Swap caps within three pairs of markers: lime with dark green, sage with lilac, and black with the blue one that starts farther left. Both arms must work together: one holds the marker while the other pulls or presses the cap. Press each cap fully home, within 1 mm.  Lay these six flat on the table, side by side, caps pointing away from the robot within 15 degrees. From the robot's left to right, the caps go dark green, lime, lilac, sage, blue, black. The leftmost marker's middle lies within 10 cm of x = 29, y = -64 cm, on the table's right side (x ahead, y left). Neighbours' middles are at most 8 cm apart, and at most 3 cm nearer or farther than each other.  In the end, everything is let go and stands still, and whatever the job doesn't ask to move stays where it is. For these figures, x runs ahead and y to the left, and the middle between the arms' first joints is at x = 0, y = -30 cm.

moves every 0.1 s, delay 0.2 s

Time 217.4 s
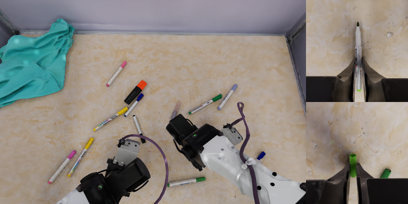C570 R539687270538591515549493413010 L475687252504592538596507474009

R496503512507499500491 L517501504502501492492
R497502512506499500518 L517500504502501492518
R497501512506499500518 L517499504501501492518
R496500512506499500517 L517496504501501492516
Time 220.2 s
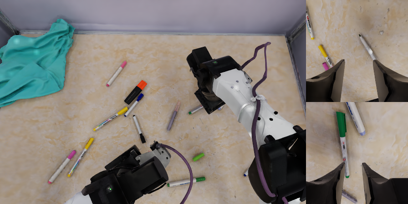C570 R548679312539591513547493412032 L480670260505588547558536427048

R495484519509497501500 L531490513515531498500
R495485518508498501500 L533488512515531497500
R495485518508498501500 L535484513516531495500
R496485516508498500500 L538479514517532492500
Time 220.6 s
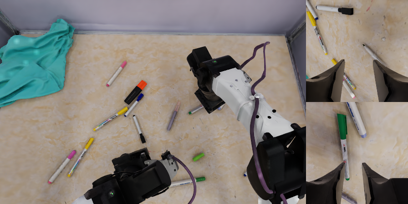C570 R549680312539591513548492413032 L483671263511585552535546418048

R497489511506499500500 L539476514518532490500
R499494506503499499500 L540475514518532489500
R500495503 L542474513517533487500
R500495502 L543474513517533486500
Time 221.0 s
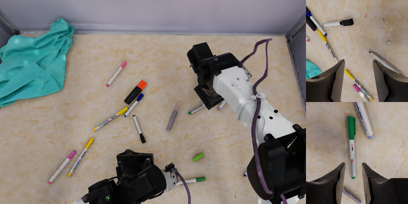C570 R548677316538591517549496413032 L484673266520580557510556418048

R500498500 L543473512517534485500
L543471513517533483500
L543468512516532483500
L542466510514527482500
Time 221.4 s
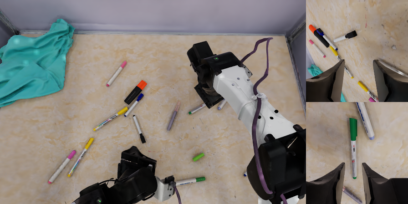C570 R548677317538590519549497413032 L487675268534575557488564424048

L542464509514526482500
L541464507513526481500
L538465505512524482500
L535465504511522483500
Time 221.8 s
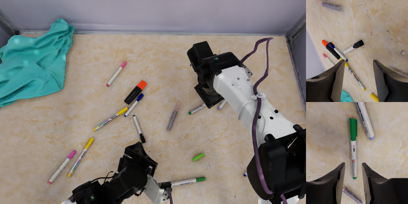C570 R548677317538590519549497413032 L490675272547569555476570433048

L535464502511521483500
L532465501509517484500
L529467499508514485500
L527468498506511485500
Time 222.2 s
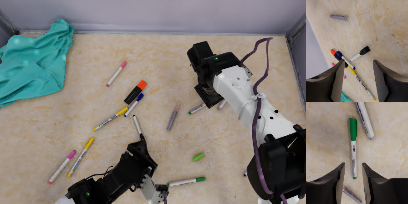C570 R548677317538590519549497413032 L493674273556565551469574440048

L525469498505509486500
L524470498505508486500
L524470499505508486500
L522471499505507487500
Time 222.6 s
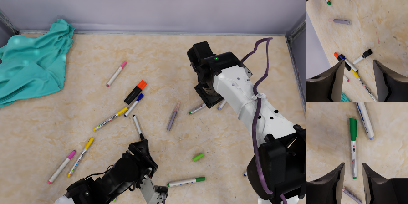C570 R548677317538590519549497413032 L494673273559563550468575443048

L518477499504506489500
L512485499502504493500
L508493499501502496500
L503498499
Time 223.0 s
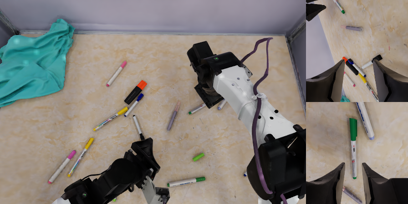C570 R548677317538590519549497413032 L498667274567555549473580447048

hold
hold
L499502500
L499502500
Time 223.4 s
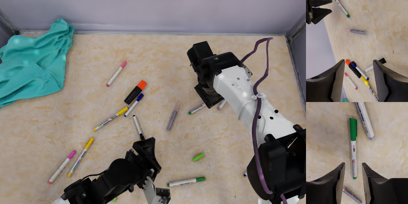C570 R548676317538590519549497413032 L500666274570553548474581448048

L499502501
L499502501
L499502501
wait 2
L499502501
R499504499
R498508498
R497516497500499500500
R496522496
R495521497
R494519500
R493517502
R493518501
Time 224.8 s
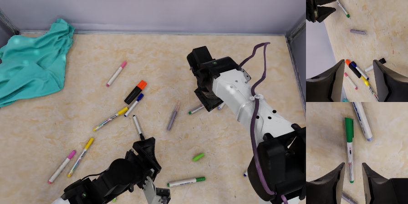C570 R549681315539590518549496413032 L500666274570553548474581448048

R494517500501498501500
R495518500
R495519499
R495516500
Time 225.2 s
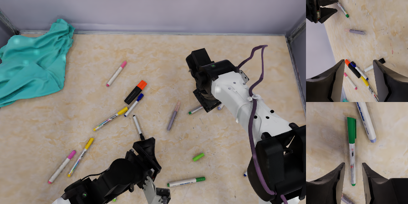C570 R548683316538590519549498413032 L500666273570553548474581448048

R495515500
R496515499
R496514498
R496513497
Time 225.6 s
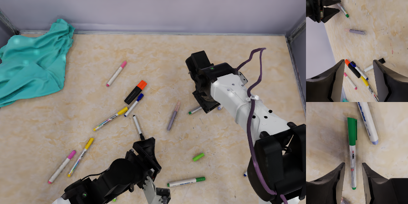C570 R548685316538590521549499413032 L500666273569553548474581448048

R496512497
R497512496
R497512496
R497510497
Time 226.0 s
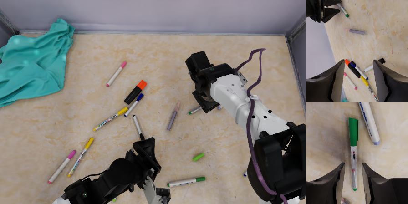C570 R548686316537590521549500413032 L500666274569553548474581448048

R497507498
R498506499
R499506498
R500506498
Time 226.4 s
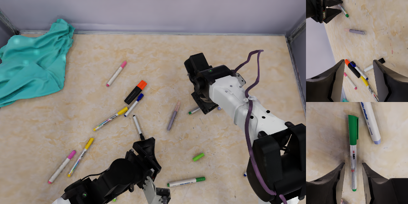C570 R547687316537590522550500413032 L500666273569554548474581447048

R500505499
R500505499
R500505499
R500505499
R500505499
R500505499
R500505499
R500505499
R500505499
R500505499
R500504499498501500468 L499498499
R500504499498501500468 L498498499
R500504499498501500480 L498498499
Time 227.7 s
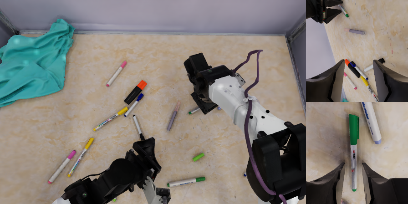C570 R547687316537590522551500414026 L500666273569554548474581447048

R500504499499501500492 L498498499
R500504499499501500492 L499498500
R500504499499501500492 L500499501500500500500
R500501499
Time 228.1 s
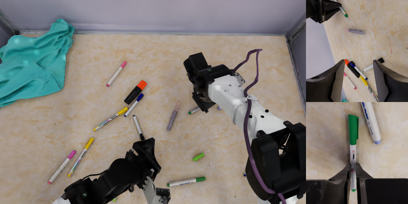C570 R547687316538590521551498414009 L499667273569554548473581447048

R500499499
R500489499 L501499500
R500479499 L501498500
R499464498500499501492 L501498500
R498450498502498501492 L501498500
R498451499503498501492
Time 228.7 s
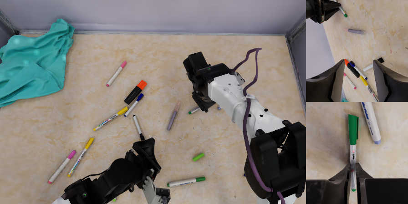C570 R547687316538590519551497414009 L499667273569554548473580447048

R496450496505492502492
R493449492507486503492
R490449488508479505492
R488451486510475506492
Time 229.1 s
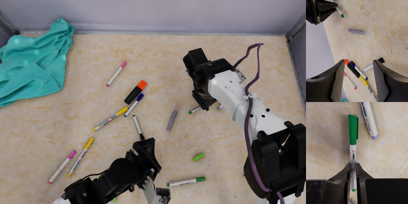C570 R546683314537591518554494416009 L499667273569554548473580447048

R485458489511472507492
R484465491512471507492
R483470493512470508492
R482471494512469508492
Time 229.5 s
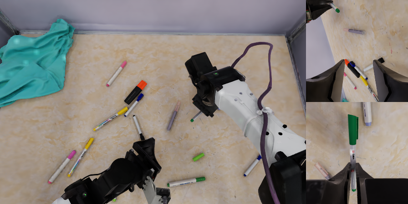C570 R544676307529592525571497430009 L499667273569554548473580447048

R481469495512469509492
R480469496512469510492
R479470494512469510492
R479472493511469510492
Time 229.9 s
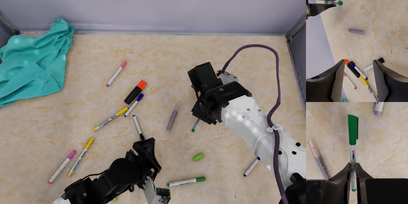C570 R540675302515593532587503452009 L499667273569554548473580447048

R479473492511469511492
R479473492511469511492
R479473491510469511492
R479473491510469511492
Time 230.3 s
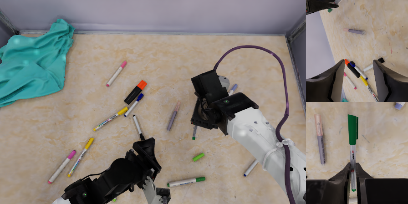C570 R536675296498594535597510477009 L499667273569554548473580447048

R479473491510469512492
R479475489509469512492
R479475488508469512492
R479475488508469512492
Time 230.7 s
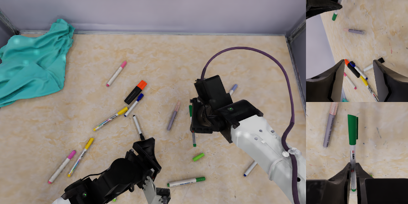C570 R532674291482593531598518504009 L499667273569554548473580447048

R480475487507468512492
R481476484507468512492
R481477482505468511492
R481479480504468511492
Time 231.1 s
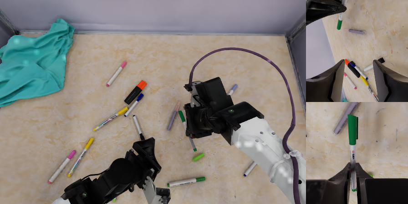C570 R528674288468591525593525527009 L499666273569554548473581447048

R481480478502468510492
R481481479502468510492
R481482481501469510492
R481482485501471510492
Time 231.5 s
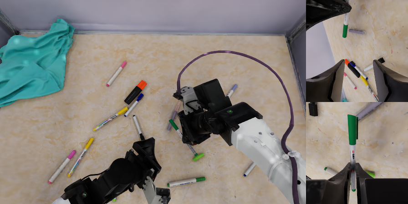C570 R524673281455589511578533553009 L499666273569554548473581447048

R483481488502476509492
R485481490502480509492
R487480491502483508492
R488480493502484508492
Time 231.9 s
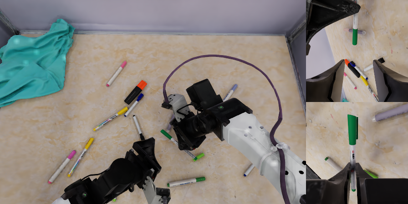C570 R521674276451587496561538569009 L499666273569554548473581447048

R487481494502485508492
R488482493501486508492
R488482493501487508492
R490481496502490507492
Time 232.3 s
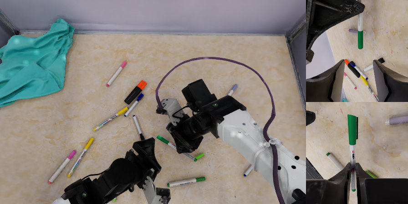C570 R519674273450586487550541576009 L499666273569554548473581447048

R491480498503493507492
R492479500503496507492
R492479501503497507492
R491479502503498506492
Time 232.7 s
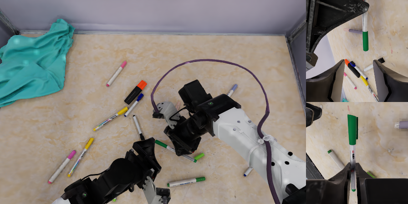C570 R518675272450585482544543579009 L499666273569554548473581447048

R492480502503498506492
R492481502503499506492
R495485500503499504492
R497488500502500503492
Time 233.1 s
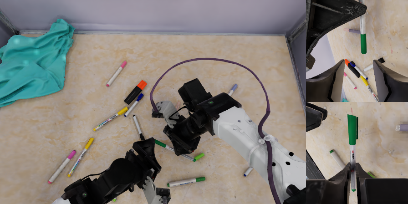C570 R517673272449584481541543580009 L499666273569554548473581447048

R499490501503500502492
R499495502
hold
R501502501
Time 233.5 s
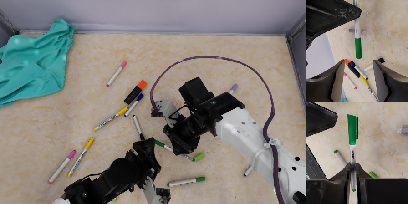C570 R516670272446582482539544581009 L499666273569554548473581447048

R501503501
R501503501
R501503501
R501503501
R501502501
R500502501
R500502501
R501502501
R501502501 L504502502
R501502500 L507503504
R501502500 L511505507
R501502500 L512507508500499499500
R501502500 L511511508
